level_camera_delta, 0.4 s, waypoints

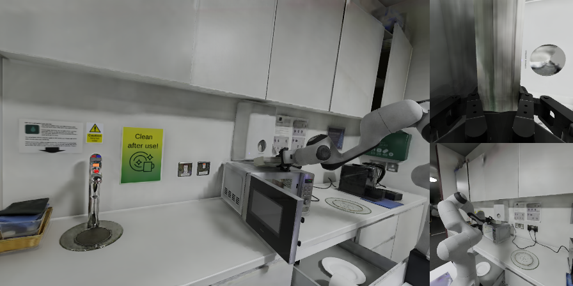R 389 190 1198, -30 31 90, -11 -95 30, 40. Camera 489, 1 10 100, 100 -10 0

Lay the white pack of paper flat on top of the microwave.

R499497501500500500462
